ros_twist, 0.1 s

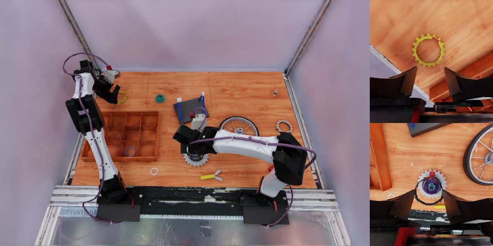R 195 -16 101, 57 7 -82, 7 -100 -4, 80. L 506 440 46, 38 -30 -87, -59 -80 2, 81. Camera -181 8 936, 51 3 -86, 2 -100 -2

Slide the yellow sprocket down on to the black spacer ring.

right_twist: {linear: {x: -0.006, y: 0.006, z: -0.027}, angular: {x: 0.00, y: 0.00, z: 0.00}}
right_gripper: {position: 0.040}
left_twist: {linear: {x: 0.000, y: 0.000, z: 0.000}, angular: {x: 0.00, y: 0.00, z: 0.00}}
left_gripper: {position: 0.081}
